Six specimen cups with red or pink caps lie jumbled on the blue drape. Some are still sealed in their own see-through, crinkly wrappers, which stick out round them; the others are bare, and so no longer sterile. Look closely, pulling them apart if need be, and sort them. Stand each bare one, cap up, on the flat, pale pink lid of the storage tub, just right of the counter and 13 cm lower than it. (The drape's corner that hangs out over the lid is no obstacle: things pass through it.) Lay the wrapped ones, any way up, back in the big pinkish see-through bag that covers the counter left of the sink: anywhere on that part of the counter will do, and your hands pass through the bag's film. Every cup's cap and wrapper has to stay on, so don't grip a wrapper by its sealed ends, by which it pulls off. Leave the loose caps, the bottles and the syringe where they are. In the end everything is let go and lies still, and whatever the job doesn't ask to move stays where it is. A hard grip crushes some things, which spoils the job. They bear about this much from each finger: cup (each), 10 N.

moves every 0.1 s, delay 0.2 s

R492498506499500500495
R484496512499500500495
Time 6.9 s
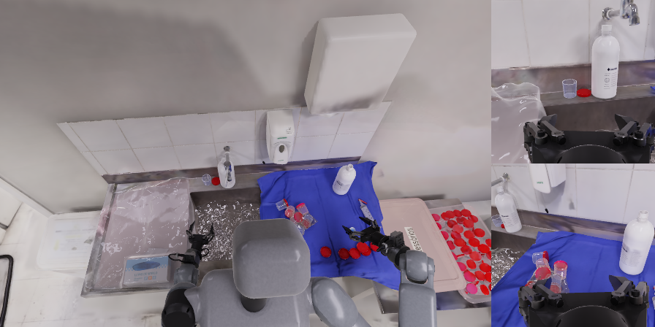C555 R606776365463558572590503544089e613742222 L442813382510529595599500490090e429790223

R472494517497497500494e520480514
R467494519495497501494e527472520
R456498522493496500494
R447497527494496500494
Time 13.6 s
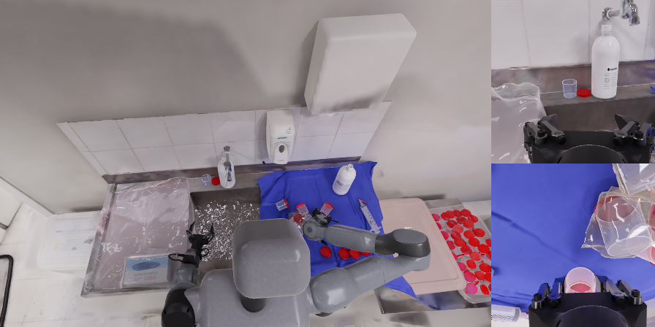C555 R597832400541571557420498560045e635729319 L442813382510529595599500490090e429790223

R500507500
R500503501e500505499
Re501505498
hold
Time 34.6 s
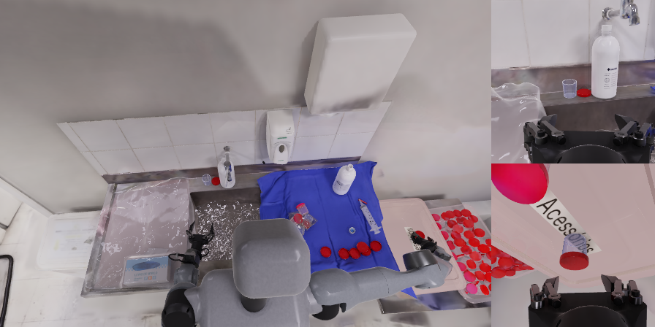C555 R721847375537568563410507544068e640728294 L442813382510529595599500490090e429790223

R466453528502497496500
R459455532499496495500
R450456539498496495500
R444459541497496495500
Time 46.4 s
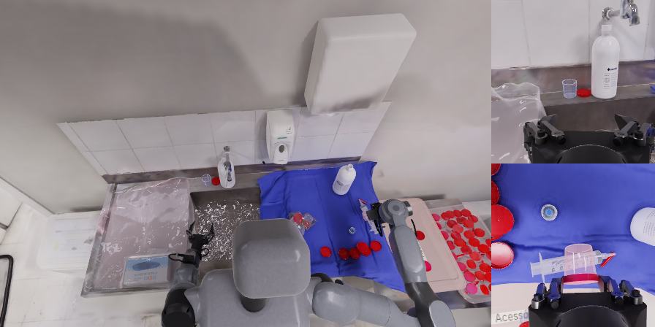C555 R657809383525590535476470593052e637746265 L442813382510529595599500490090e429790223

R566509460499506487500e492494473
R564513460498505487500e493490476
R566516457496504486500
R563521457496502487500
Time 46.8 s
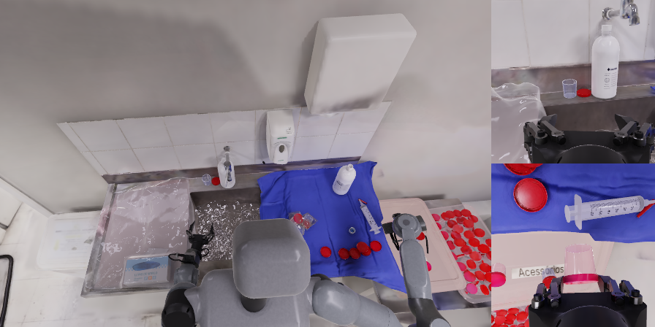C555 R687812369547582533476475594052e633747253 L442813382510529595599500490090e429790223

R561526457497500487500
R559532456497499486500
R557536455497498486500
R553540457497496487500e499493494
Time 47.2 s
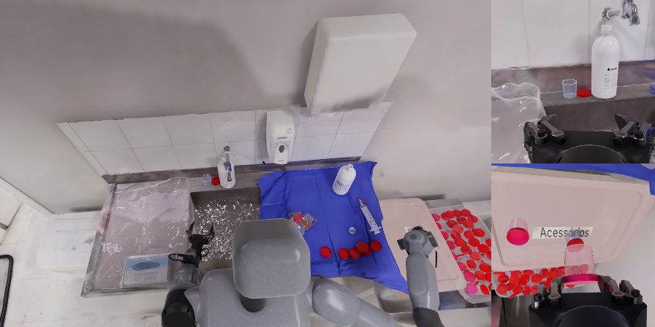C555 R712820356563570534470482594052e631745248 L442813382510529595599500490090e429790223

R551542457497496486500e502495501
R545544460496495486500
R539544467497493486500
R531542476498493487500
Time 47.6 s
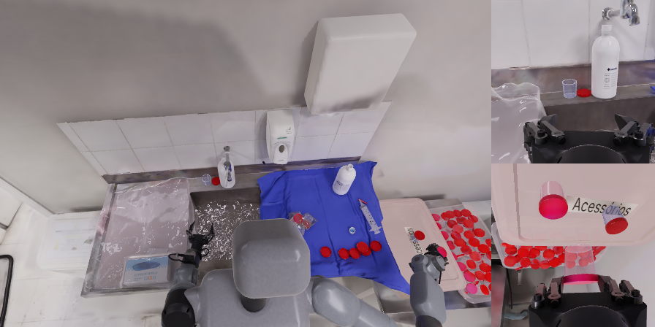C555 R731833343573558537461489592052e630746247 L442813382510529595599500490090e429790223

R523541480498494489500
R514537491499495491500
R508534494500497493500
R503531498501498496500
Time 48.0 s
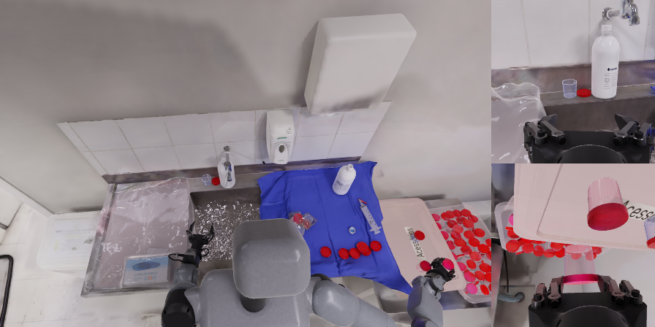C555 R742849336578544545451499587052e629756254 L442813382510529595599500490090e429790223

R501529497500499498500
R500523499
R499520500
R499511500
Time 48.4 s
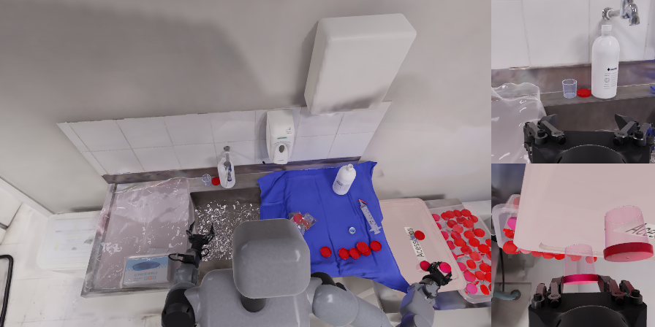C555 R742858335578541546449500586052e627765259 L442813382510529595599500490090e429790223

R499505500
hold
hold
R499502499
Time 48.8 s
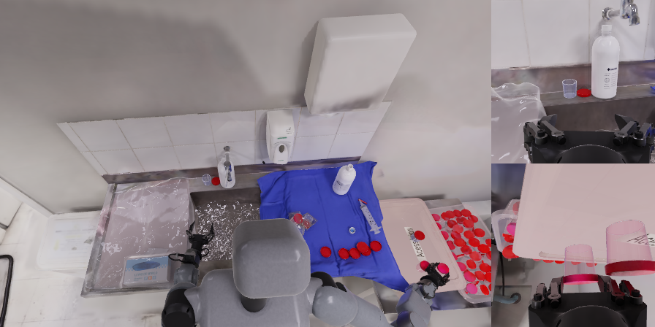C555 R742860335579541546449500586052e626767260 L442813382510529595599500490090e429790223

R499502499
hold
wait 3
R500500500500500500516 L508495500499503500495
R500500500500500500516 L516490501498506499495
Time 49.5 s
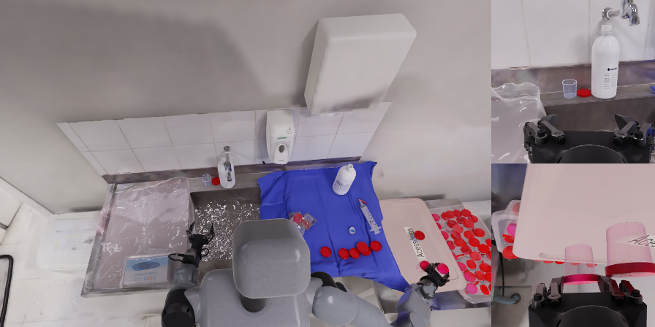C555 R742860335578541546449500586054e626767260 L443813382510529595599500489089e427790224

R497493499500500500512 L528485504498512498494
R494487497 L535485505497517497494e464504525
R490475494 L548486508496521497494e458509539
R487465493 L560487510496524497494
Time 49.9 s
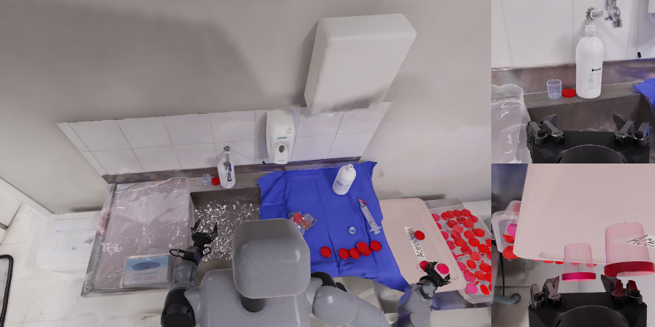C555 R741859334578541546450500586067e627764257 L453810383525533591597496475083e421792230

R483457492 L568489510496523497494
R481454490 L568494510496521499494
R484461491 L571497507496520499494e487514565
R487470491 L570500506497518500494e492511565
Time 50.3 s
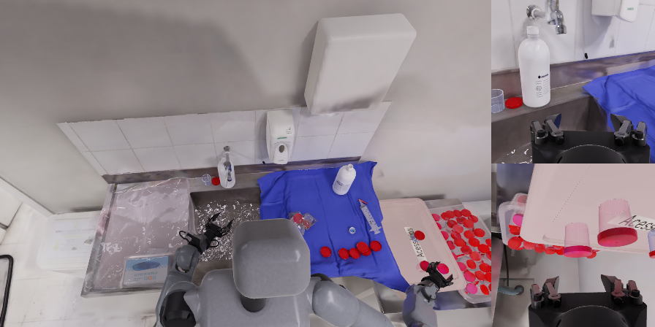C555 R734841331579541546449500586067e628751246 L483806387557537573581489443074e409798253

R493485494 L569505504497516501494
R497495497 L571507503497516501494
L569511501498517503494
L569512501498518504494
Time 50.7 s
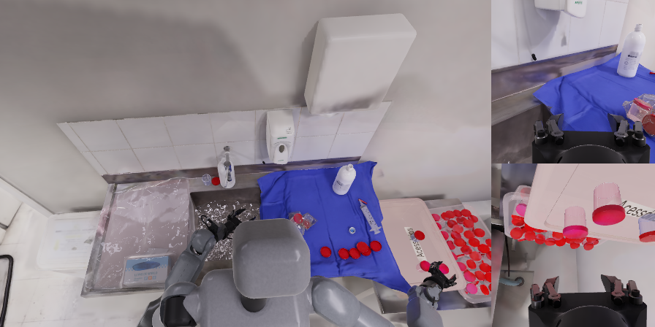C555 R732836329578541546449500586067e628744241 L508806389571539559568486428068e406800278

L570513501497521504495e511484584
L568514503497524504500
L562516504496525505500
L558517505496526505500
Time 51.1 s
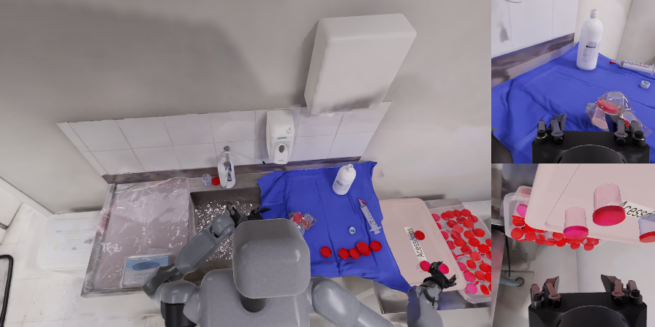C555 R732836329578541546449500586067e628743241 L541811388585545528539484409062e411793313

L545515506497524505500e534460571
L533516506497522506500e533456563
L521516506498516505500
L518515504498510503500
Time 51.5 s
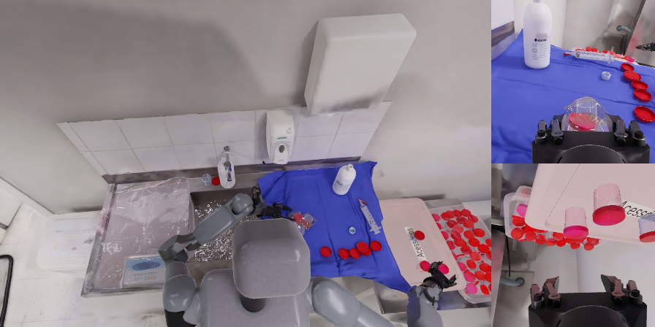C555 R732836329578541546449500586067e628743241 L559815388587550496506481402061e423783337

L508511502499505502500
L502504503e503492507
L499501503e498494504
L498501502
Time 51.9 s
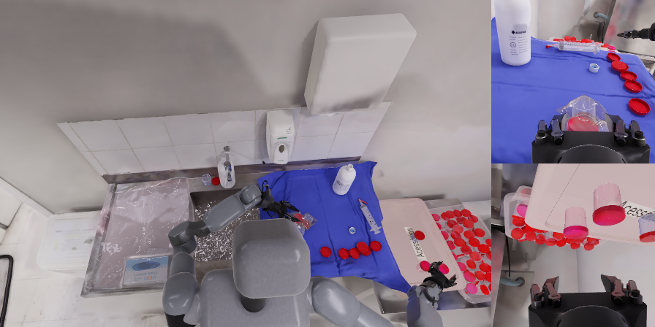C555 R732836329578541546449500586067e628743241 L563818389585551489500480402061e429777344

L499501502
hold
hold
hold
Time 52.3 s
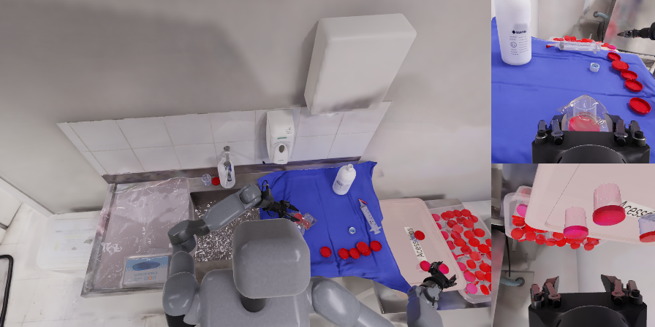C555 R732836329578541546449500586067e628743241 L562819389585552489500480402061e430776345

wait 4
L507504498
L514509497
L524515493499502500500
L528520493e526498506
L525519494e523497506
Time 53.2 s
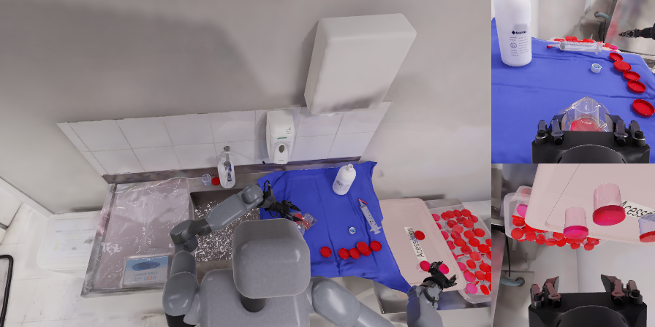C555 R732836329578541546449500586067e628743241 L568821389585552489499480402061e433776346

L519517497
L512510498500500500495
L507505498500501500495
L502504499500500500494
